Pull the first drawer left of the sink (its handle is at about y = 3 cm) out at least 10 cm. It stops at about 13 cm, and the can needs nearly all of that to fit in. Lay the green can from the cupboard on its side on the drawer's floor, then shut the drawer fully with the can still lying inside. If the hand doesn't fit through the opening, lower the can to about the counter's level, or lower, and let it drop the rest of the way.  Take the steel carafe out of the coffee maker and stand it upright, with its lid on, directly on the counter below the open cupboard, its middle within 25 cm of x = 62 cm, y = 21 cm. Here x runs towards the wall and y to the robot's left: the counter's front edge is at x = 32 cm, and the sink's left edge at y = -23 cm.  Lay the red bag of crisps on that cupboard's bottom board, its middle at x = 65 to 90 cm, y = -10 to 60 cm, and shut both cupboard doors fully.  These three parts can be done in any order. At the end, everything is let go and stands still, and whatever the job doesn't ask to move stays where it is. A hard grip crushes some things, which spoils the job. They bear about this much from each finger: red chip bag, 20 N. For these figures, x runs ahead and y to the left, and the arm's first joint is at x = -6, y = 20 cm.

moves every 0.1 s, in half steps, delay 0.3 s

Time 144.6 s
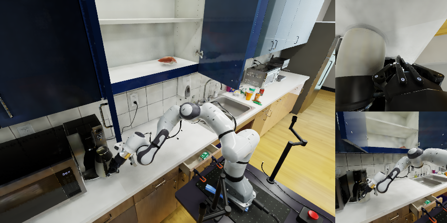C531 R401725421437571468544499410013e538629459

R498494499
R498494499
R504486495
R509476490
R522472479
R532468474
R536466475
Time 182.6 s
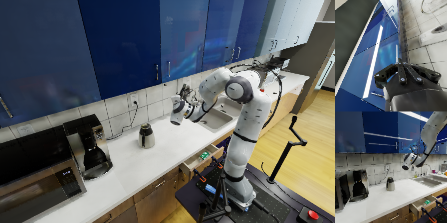C531 R535614540524460588470583546000e587566418

R557556505467512516500
R560558506463512515500
R562566507458512515500
R555554505467512514500
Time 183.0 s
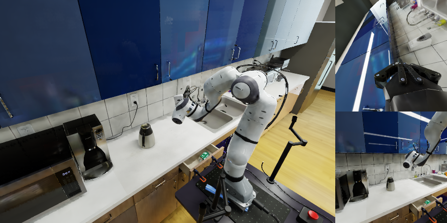C531 R541623541528478594465589531000e593565415

R559558504465512515500
R563568505458512517500
R553554504467512514500
R559556506465514515500
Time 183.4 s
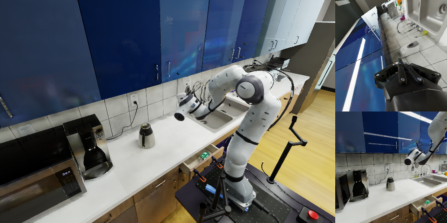C531 R547632543531497595461591516000e598564413

R563564505460514516500
R553554504467512514500
R556556507465514515500
R559562510458514515500
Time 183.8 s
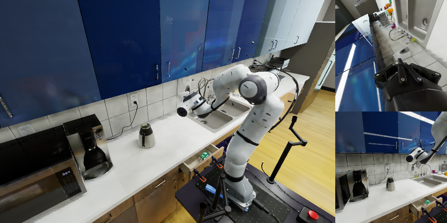C531 R554641544533516593457590500000e602564412

R549550510467514514500
R552552514465514515500
R556560516460514516500
R546548513468514512500
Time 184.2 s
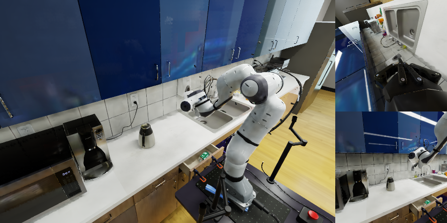C531 R560651544534535587452586484000e604564412

R553554519465514513500
R553564519461516514500
R545554519468514512500
R550560520466514511500
